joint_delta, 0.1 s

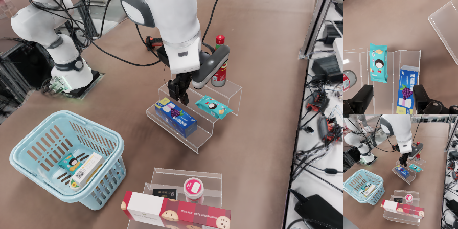R joints -7 28 -9 -85 16 110 -2, 672 -120 242, 1 19 -98, -32 -93 -18, 63. Camera 883 -598 734, -36 57 -74, 90 41 -12

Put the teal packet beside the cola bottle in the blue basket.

R509673521736518433578501
